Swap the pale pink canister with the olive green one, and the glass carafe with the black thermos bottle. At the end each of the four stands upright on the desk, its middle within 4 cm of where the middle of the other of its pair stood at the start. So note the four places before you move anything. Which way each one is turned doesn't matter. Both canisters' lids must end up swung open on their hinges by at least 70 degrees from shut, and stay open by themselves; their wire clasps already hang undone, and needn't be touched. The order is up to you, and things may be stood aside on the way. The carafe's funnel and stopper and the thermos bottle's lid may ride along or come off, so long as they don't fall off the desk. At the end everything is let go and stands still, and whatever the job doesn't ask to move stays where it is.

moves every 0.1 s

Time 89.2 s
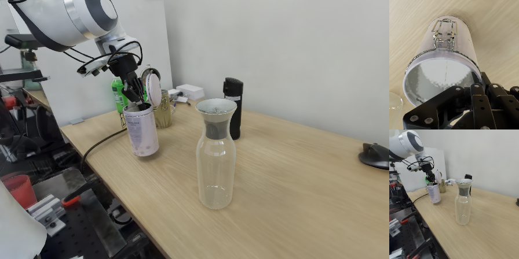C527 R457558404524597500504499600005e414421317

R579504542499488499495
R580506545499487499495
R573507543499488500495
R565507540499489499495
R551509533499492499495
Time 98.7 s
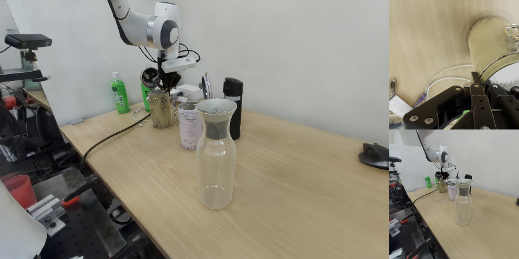C527 R465567465487597520416500445005e453450348

R500499499500500500494
R500499499500500500494
R500496499
R500493499
R500485499
R500478499
R499476499
R498475496
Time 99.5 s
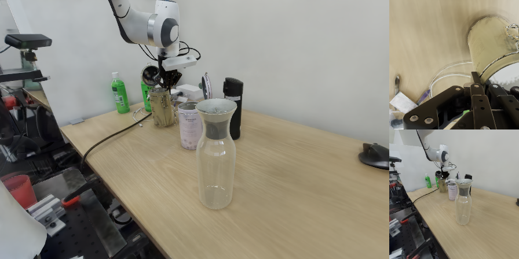C527 R466565466488597522416501446005e453450348

R497479493
R497483491
R496486491
R496488491
R496489492
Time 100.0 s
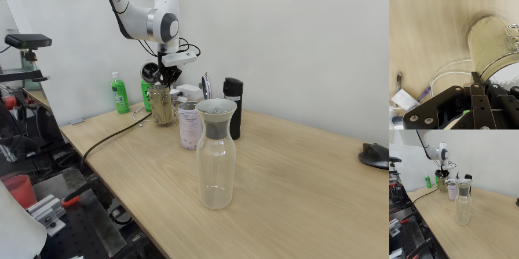C527 R466562466488597521416501445005e453449347

R496492493
R496496494
R497500495
R498502497
R499502499
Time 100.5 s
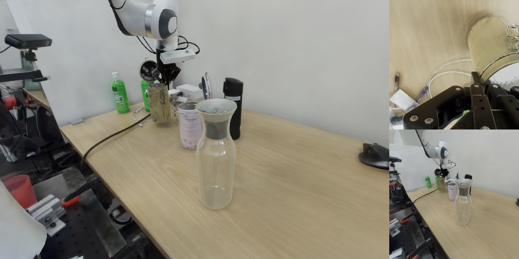C527 R465560464487597520416500446005e452447345

hold
R501500502
R501500503
R501500503
R501500503
R501500502
hold
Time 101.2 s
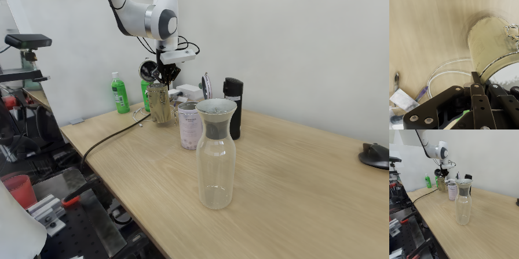C527 R465560464487597520416500445005e452447345

hold
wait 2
R499501497500499500494
R498501493500498500494
R494501481500494500494
R491500469500490500494
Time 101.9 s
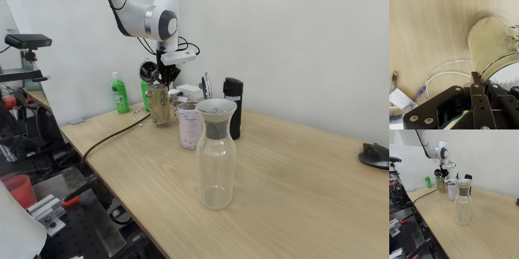C527 R464561463486597520418500442005e452446344

R485498453499485500495
R482496441499482500495
R480495432499479499495
R479495427500478498494
R479496425500478497494
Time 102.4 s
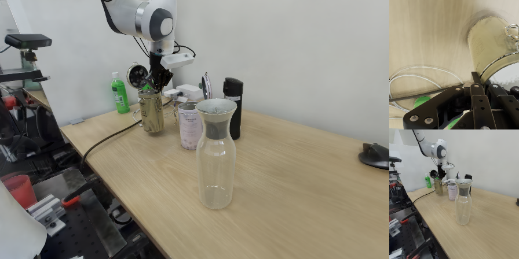C527 R458561443479596516436499423005e451438333

R479496425500478497494
R479496426499477496495
R481495428499477496495
R483495432499478495495
R486495434499479495495
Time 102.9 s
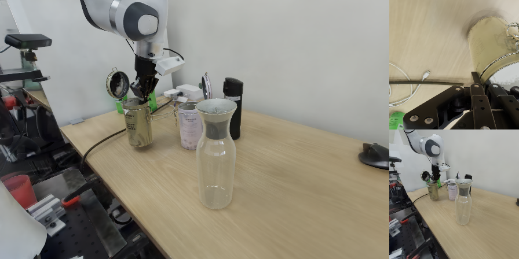C527 R448560418472595512461500408005e439428320

R490495444499482494494
R497498459497488493495
R502500463495488490495
R502503473495490491494
R501502483497490492494
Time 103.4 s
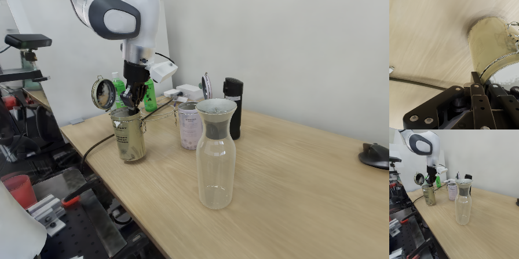C527 R445562401473596507475500403005e415422322

R502504495498493494495
R499507503500496497495
R499506509501497499495
R498504512502499502495e569501477
R493499519505500505495
